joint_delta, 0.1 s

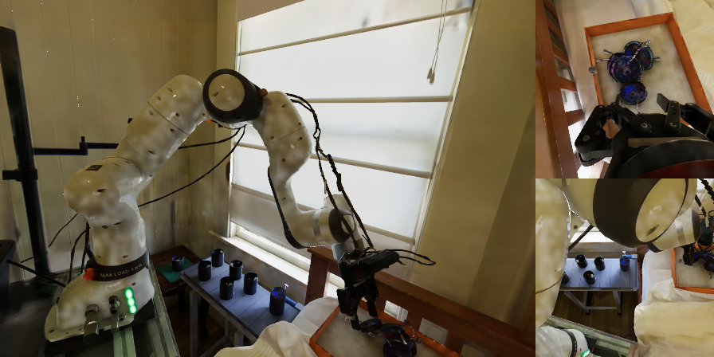R joints -24 37 -10 -111 -49 155 -75, 516 -395 69, -3 -46 -89, -100 3 2, 80. Camera -13 -613 556, 59 78 -22, 81 -58 7

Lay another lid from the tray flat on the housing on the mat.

R507525487525483511513499
